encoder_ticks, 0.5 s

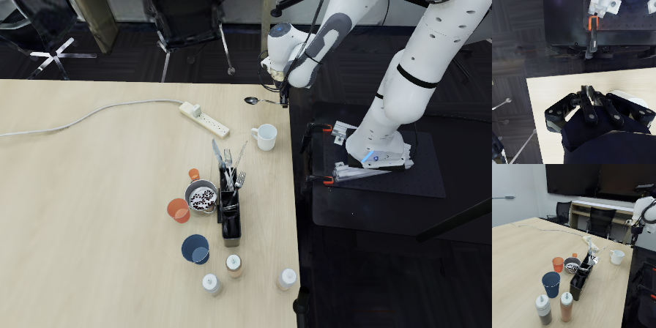R joints -13 0 -10 -158 -10 150 -15, 320 -151 114, -17 -3 -98, 0 100 -3, 15. Camera 390 642 982, 6 -49 -87, -99 -12 0
1900,2051,1932,256,1930,3749,1878,15

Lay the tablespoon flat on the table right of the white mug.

1868,2238,1951,268,2041,3938,1806,0
